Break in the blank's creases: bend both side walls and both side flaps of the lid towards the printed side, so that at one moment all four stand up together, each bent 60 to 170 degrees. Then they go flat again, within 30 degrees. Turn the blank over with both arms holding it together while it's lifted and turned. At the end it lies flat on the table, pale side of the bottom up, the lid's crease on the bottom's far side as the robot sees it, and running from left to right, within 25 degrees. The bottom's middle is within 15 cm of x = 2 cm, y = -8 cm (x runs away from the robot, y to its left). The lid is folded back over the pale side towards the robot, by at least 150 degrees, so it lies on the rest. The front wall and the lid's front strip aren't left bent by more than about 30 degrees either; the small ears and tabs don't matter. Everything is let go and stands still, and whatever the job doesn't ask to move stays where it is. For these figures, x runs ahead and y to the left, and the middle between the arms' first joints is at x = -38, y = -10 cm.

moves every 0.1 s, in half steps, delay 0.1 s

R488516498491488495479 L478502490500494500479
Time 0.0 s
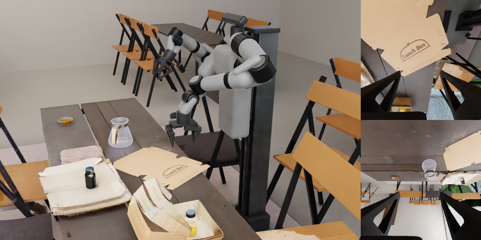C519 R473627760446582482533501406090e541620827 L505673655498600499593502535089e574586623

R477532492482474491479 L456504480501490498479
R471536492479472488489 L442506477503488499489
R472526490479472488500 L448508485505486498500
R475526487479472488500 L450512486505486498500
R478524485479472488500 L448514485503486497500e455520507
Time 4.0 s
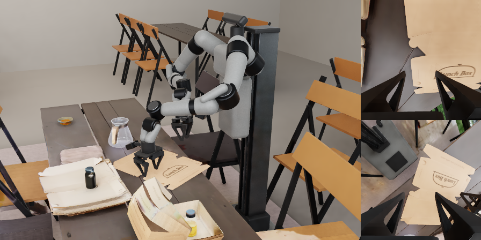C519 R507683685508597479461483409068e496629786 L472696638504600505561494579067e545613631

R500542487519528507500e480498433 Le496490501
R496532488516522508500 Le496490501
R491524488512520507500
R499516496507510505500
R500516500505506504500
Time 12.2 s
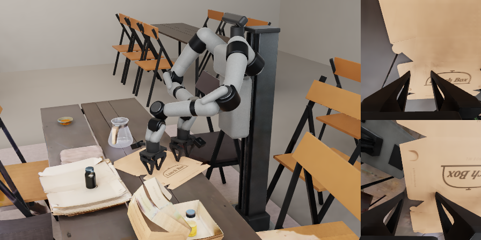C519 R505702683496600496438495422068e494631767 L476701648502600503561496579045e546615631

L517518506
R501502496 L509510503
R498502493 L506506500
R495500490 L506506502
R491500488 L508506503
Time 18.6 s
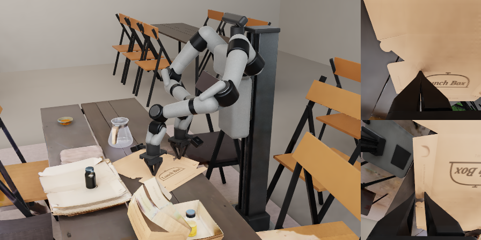C519 R502700681499600500438500421019e491627762 L475702643500600499560501580000e544610632

R501490492 L500512506
R496484488 L502510507
R489482483 L504510508
R482484479 L504510508
R479488475 L505510508
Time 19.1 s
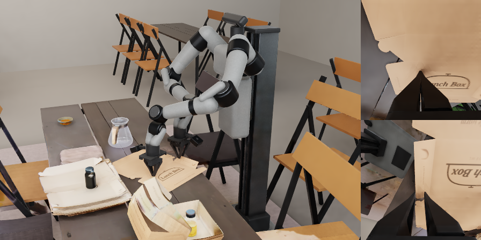C519 R502698679501600500438501421019e491626760 L474702643499600499560502580000e544611632

R480490473 L505508508
R482494479 L505506508
R488500487 L505506508
R492504493e498490495 L505506508
R496508499e497492497 L506506507
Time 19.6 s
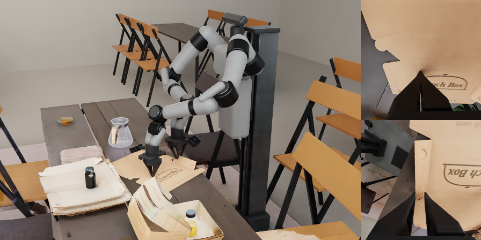C519 R499698675502600500438501421019e491626758 L474703642498600498560503580000e544611632

R501506503 L506506507
R505510504 L506506507
R504512506 L506506507
R504514506 L506506507
R504510506 L506506507
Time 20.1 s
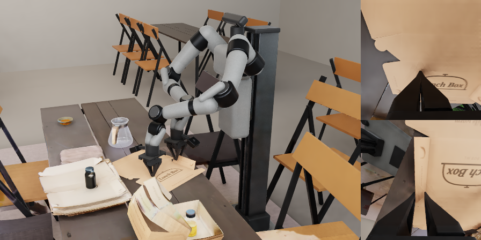C519 R499699676501600500438500421019e491625758 L474703642498600498560503580000e544611632

R503506503 L506506507
R503502503499500502481 L506506507
R501502503499500502481 L506506507
R508506507503498499490 L506506507
R519510513504498495500 L505506504
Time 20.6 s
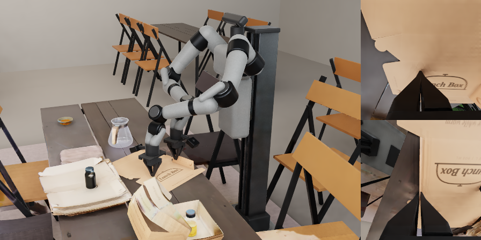C519 R497698674498600497438496422002e491625758 L474703643499600499560502580000e544611632

R519510513504498495500 L505506504
R517510513504498495500 L505506504
R516512514506498496499 L505506504
R517512513504498495499 L505506504
R517510513504498495499 L505506504
R517510513504498495499 L505506504
R517510513504498495499 L505506504
R517510513504498495499 L506506502
R515512512504498495499 L506506502
R515512512504498495499 L506506502
R517510513504498495499 L506504502
R517510513504498495499 L506506502
R517510513504498495499 L506506502
R517510513504498495499 L506506502
R515512512504498495499 L506506502
R515512512504498495499 L506480502
R517510513504498495499 L506456502
R526502522504496495499 L507448492501516498514
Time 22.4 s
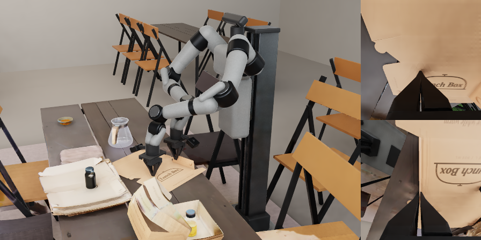C519 R499698674499600497439497421002e491625759 L476701647502600502563497578001e545608631

R531496533503494497499 L500448464497530503511
R532498546503490499499 L501454451493534506521
R520498550501486503499 L507458458493534506512
R507500545499480502499 L508460467496536505518
R496500539499476504499 L510460467496536505512
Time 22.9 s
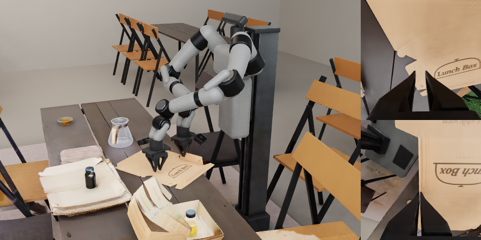C519 R507698684502600500449501414001e490622765 L480695642501600502582498557026e550598629

R486498533499476504499 L512462468496534505518
R484500532499474504499 L515464471496534505513
R475498527496476505499 L515466476496536505518
R471498526498476506500 L515468478496536505512
R466498524499476504500 L516470480496534505518
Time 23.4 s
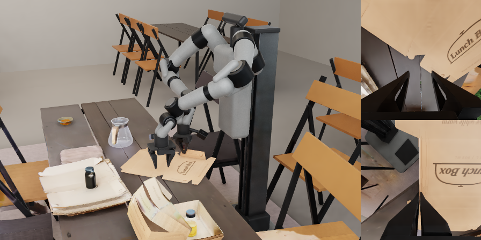C519 R506698692502600500473501404001e489616774 L485690639499600503597500524057e558589626

R464498523499476504500 L518472481496534505513
R457498518498478506500 L521476484497536503508
R453500519498478506500 L520478486495536502500
R449500518498478506500e501480526 L519480490496536505500
R447500517498480506500e502482524 L517480494496536505500
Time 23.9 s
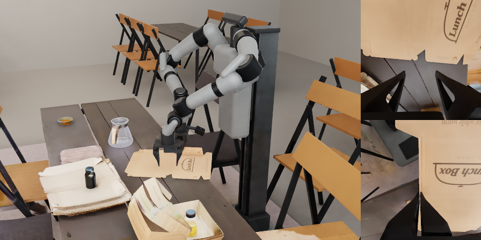C519 R501698697503600501497501400001e488610779 L492688640500600504600500491067e564584626

R446500514498480506500 L517482494496534505500
R450498514496478505499 L514484497496534505500
R441500515497478508500 L513486498497536508500
R439500516497478508499 L513488500497536508500
R438500512497478508499 L512490502498536506500
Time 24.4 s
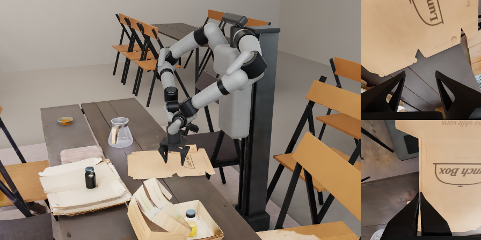C519 R495698700504600500518500402001e488606781 L498688642500600504593502463067e567582626

R436500511499480508499 L509492505498536506500
R435500508499478508499 L509494505498536506500
R500500500500500500499 L500500500500500500500
R500500500500500500499 L500500500500500500500
R506504496 L501496498497506501500
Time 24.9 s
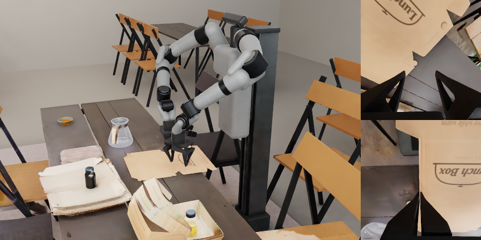C519 R493698703505600502530501405002e488604781 L501689645501600506585502447067e568582626

R498500493 L495492496499506504500
R498498495 L490492492
R495500496 L490492492
R495500496 L490492492
R495494496496498505499 L493494502498514506500
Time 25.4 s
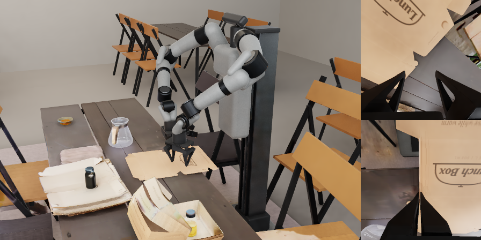C519 R493698702505600502529501404002e488604781 L502689645501600506583502445067e568582626

R493488495495494509499 L500496511496528505500
R483490494495496509499 L506502519499534504500
R469492491493500508499 L504506523501536504500
R459492489493500506499 L499506521500536506500
R455494490495498507499 L499508519499534504500
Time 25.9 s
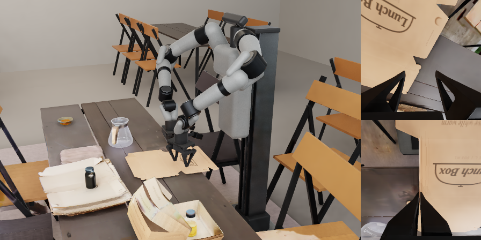C519 R491698703501600501532500405002e488604781 L504691649499600505562504422067e566583626

R458492491496498505499 L500504513499520502500
R468492488496498505499 L499506508499518504500
R470492489 L501508504499520504500
R468494488497498503499 L501508509499520502500
R474492490 L496504505499514502500
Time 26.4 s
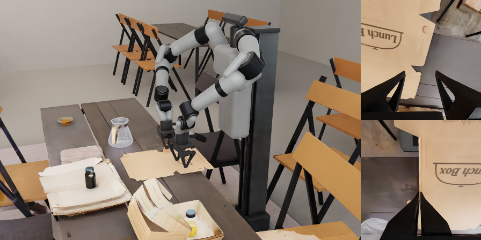C519 R486698703500600501534501406002e488603781 L504693651498600504549505413067e564584626

R481492489 L499506504499512502500
R487492489 L499508504499514502500
R487492489 L501510504500516500500
R487492489 L500510506501514503500
R486492491e501504504 L499508504501512503500
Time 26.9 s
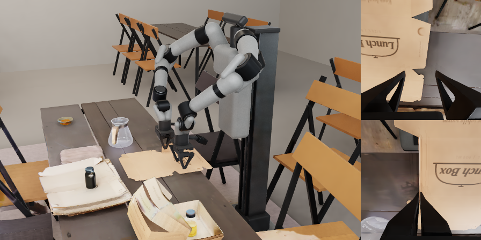C519 R484698702500600501534501406002e488603781 L504695653497600504537505407067e562585627

R490494492e501506504 L501504503500506500500
R497498497
R506502500
hold
hold
